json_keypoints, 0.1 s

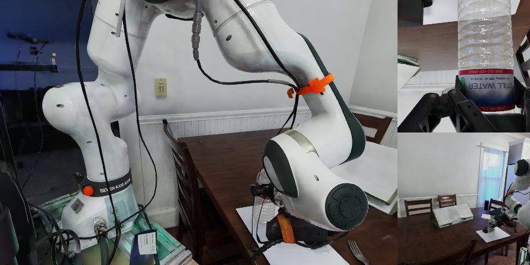R 347 -305 137, 61 63 -48, -72 70 1, 59. Camera -198 -549 497, 68 67 -30, 70 -71 0
{"arm": {"points": [273.7, -381.5, 193.9, 375.1, -332.8, 136.4, 318.5, -277.9, 137.3]}}

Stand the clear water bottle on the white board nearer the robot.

{"arm": {"points": [276.0, -382.8, 177.6, 363.4, -320.1, 121.0, 335.3, -293.0, 121.2]}}
